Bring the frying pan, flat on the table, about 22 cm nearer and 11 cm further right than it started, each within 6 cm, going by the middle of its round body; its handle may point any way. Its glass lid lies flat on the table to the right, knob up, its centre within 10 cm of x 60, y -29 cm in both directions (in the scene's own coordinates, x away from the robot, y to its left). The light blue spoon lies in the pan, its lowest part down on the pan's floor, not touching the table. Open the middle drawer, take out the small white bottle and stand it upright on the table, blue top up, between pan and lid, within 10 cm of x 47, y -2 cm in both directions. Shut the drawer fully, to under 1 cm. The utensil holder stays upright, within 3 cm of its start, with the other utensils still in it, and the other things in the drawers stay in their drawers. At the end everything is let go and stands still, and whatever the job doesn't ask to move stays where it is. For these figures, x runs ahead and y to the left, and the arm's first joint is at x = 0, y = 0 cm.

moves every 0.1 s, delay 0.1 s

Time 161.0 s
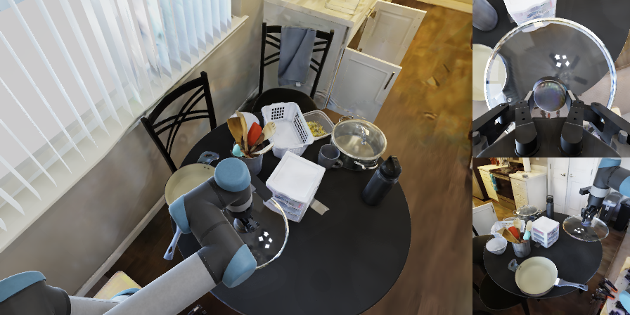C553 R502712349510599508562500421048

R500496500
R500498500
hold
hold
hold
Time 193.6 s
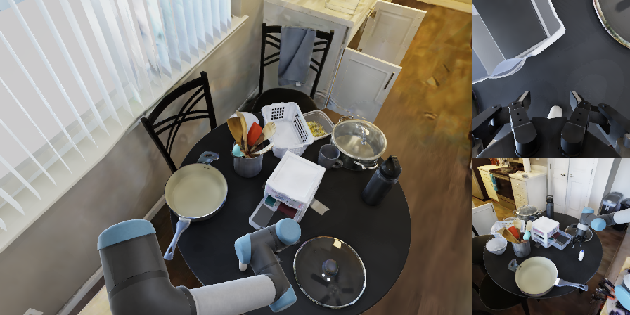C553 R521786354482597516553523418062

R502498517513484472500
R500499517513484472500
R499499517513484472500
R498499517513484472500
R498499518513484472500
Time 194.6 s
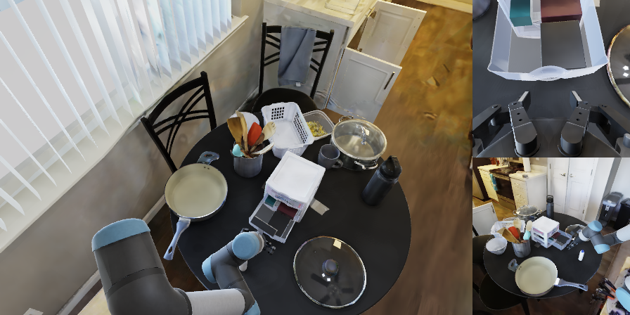C553 R521787365526587543583503444062

R510499518502497495500
R510499516501499497500
R511498517
R512498518
R513498520
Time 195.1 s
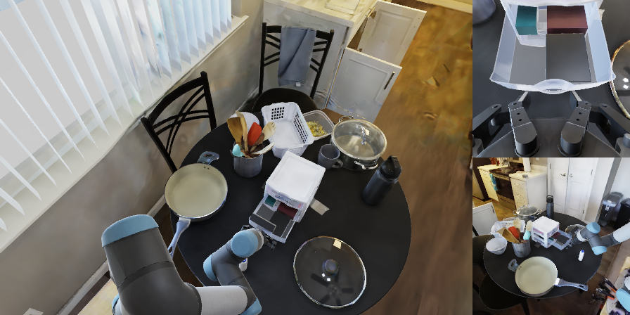C553 R523787370528585544584500446062

R514498521
R515498522
R513499519
R513499519
R513499519
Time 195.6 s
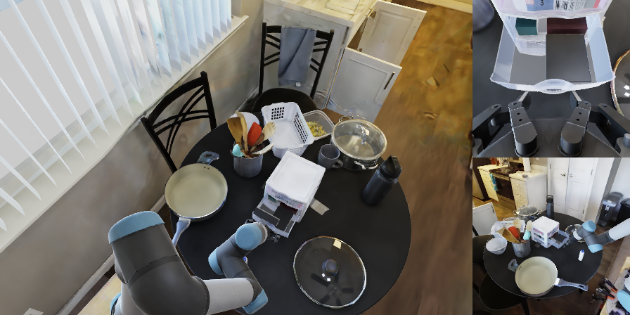C553 R527787376528585544584500446062

R514499520
R514499521
R515499521
R515498522
R512498517
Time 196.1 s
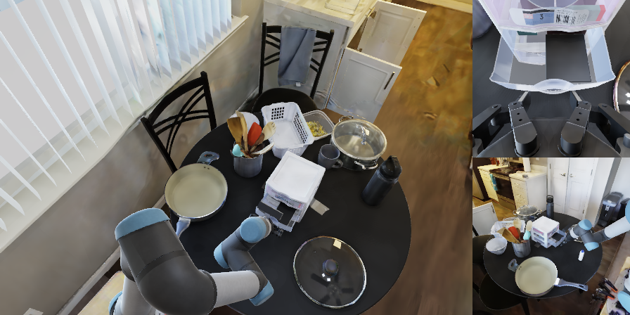C553 R531787381528585545584500446062

R512498517
R512499517
R513499519
R514499520
R514499521
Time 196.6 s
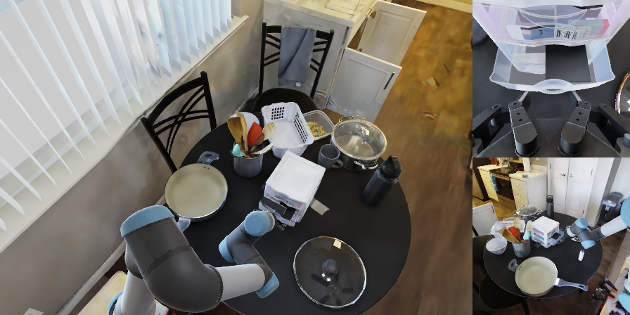C553 R534787387528585545584500446062

R512499518
R512499518
R513499519
R513499519
R511499515
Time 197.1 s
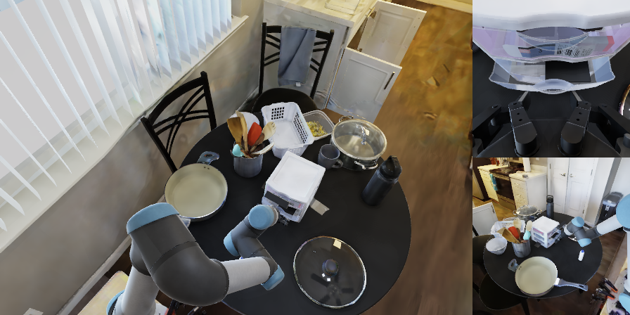C553 R538787393528585545584500446062

R510498515
R510498514
R508498511
R506499509
R504499506
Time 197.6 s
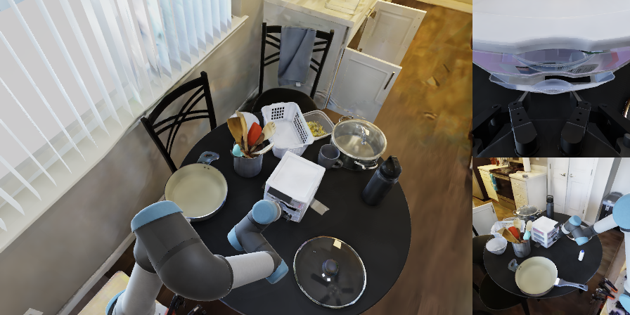C553 R541787397528585544584500446062

R503499504
R502499502
R497493496
R491488490
R486482484
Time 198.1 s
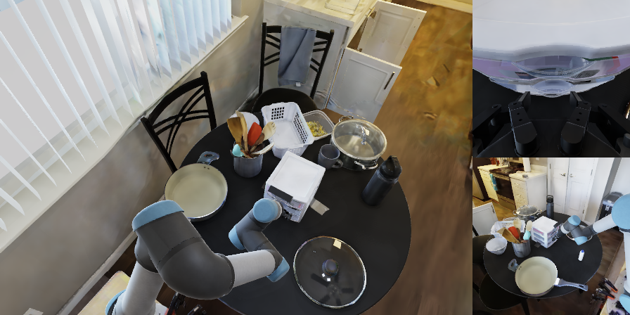C553 R541787397528585544584500446062

R482478480
R485481483
R489486487
R494491491
R497494495
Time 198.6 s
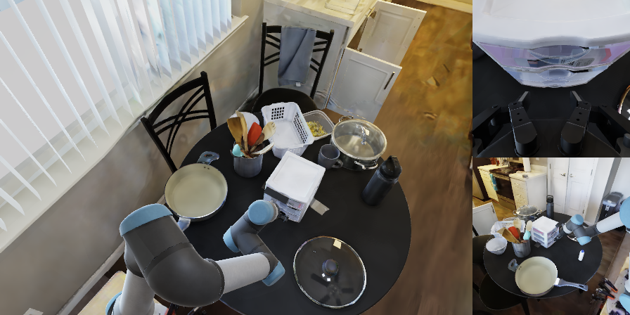C553 R536783393528585544584500446062

R499495496
R500496497
R500497498
R501498499
R501499500
